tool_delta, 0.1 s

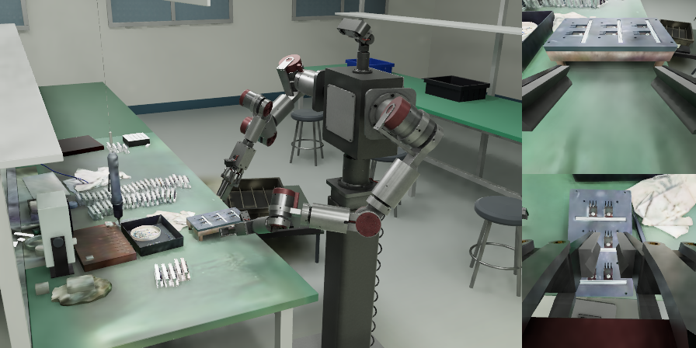R -140 740 1814, -45 87 -20, -46 -3 89, 18. L -97 816 1681, -43 44 79, 88 0 47, 80. Camera 871, 0 34 94, 100 0 0

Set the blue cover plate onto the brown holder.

R493509484500499500499 L500500500500500500502
